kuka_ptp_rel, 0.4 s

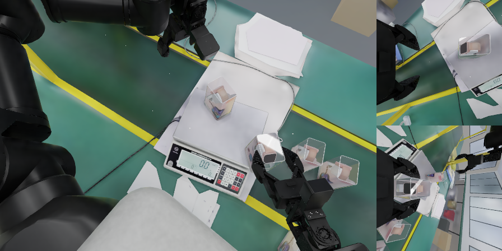R joints -61 -56 84 -122 -65 15 -5, 441 31 241, 44 79 -42, 88 -48 1, 67. L joints -111 77 -113 -112 -10 31 -89, 430 447 273, 1 21 -98, -99 11 1, 84. Camera 154 34 884, 22 29 -93, 80 -61 0

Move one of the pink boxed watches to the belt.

R: PTP_REL {A1 1.98, A2 -4.51, A3 -0.33, A4 0.73, A5 -0.41, A6 -3.22, A7 -1.07}
R: GRIP(53.3)
L: GRIP(82.7)
